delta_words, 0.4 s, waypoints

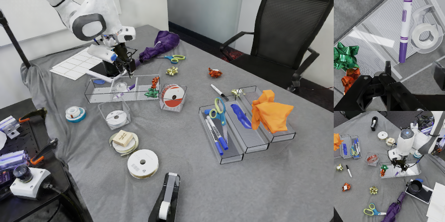R -214 510 829, 8 99 11, -79 -1 62, 61. Camera 602, -4 67 74, 100 6 0

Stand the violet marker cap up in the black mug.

R right 8 down 63 away 5 tipaway 7 tipright 6 close 38
